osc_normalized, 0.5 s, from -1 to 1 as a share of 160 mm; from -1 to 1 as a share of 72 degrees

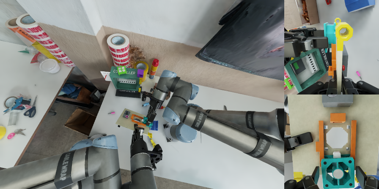R 105 -77 207, -65 40 -64, 60 -24 -76, 73. L 81 1 245, 72 1 -69, -64 41 -66, 8. Camera 69 6 762, 37 -13 -92, -15 -99 7

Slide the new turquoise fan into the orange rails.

[-0.050, -0.130, 0.001, -0.005, -0.004, 0.000, -0.68, 0.000, 0.000, 0.000, 0.000, 0.000, 0.000, 1.00]
